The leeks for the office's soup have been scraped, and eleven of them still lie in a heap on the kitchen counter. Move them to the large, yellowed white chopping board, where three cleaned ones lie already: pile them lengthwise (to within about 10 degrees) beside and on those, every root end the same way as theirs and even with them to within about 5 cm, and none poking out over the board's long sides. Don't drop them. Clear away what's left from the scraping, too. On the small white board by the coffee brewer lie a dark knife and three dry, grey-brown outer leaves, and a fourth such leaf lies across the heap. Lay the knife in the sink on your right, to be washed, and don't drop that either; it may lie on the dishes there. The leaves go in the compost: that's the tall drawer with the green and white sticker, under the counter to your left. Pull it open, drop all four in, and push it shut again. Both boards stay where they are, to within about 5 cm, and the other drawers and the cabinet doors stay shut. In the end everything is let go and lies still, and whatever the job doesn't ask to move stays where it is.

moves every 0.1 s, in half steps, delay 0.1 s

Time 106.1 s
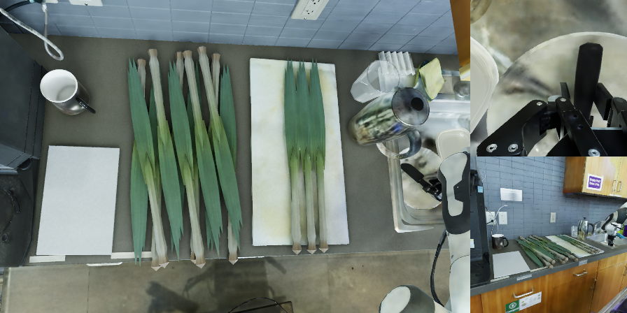C577 R696739276502600499429500430032e612638196

R469358480502500504506
R435358460500502504508
R406368444498504505500
R385402434497506506500
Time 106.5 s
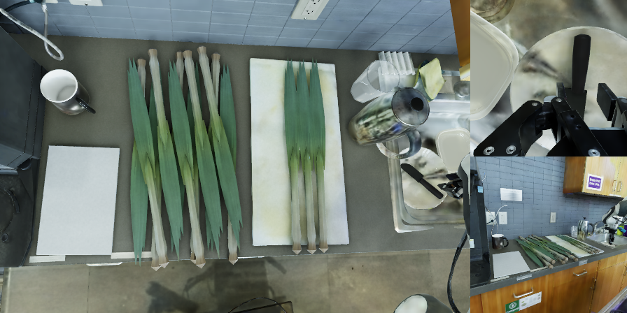C577 R694720276502600501428502430042e609624194

R378430434497506504500
R382452432499508503500
R406472439498506501500
R412474438499506498500
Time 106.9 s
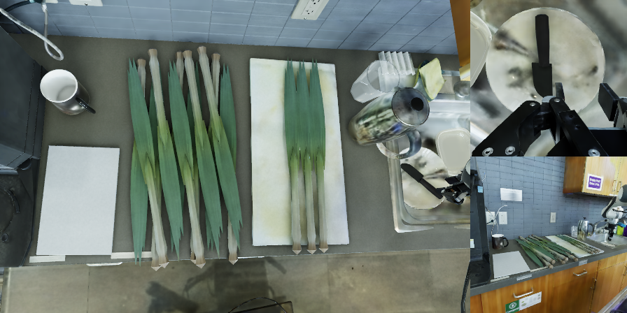C577 R680710271499600500426499432042e601606189

R415470439499508498500
R411464439499508498500
R426466447500506496500
R422466449500506496500
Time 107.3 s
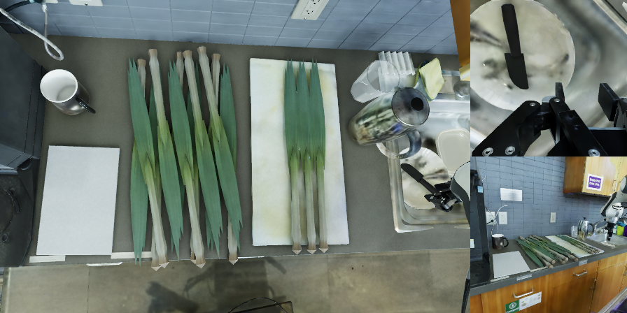C577 R668706266498600500424498435042e595595184

R418468449500508496500
R411468448500510496500
R428474455500508496500
R425476461502508495500
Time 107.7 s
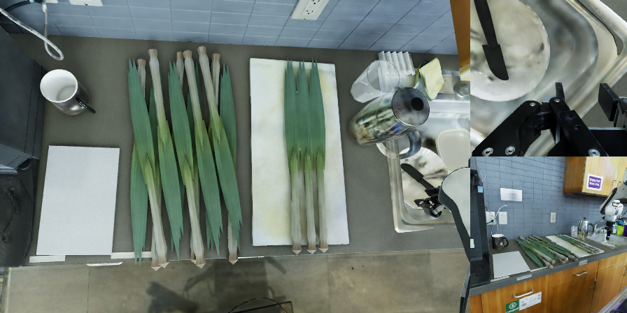C577 R657702263498600499422498438042e588588179

R419480464502508495500
R410482467502510495500
R427486469502508495500
R424486473502508495500
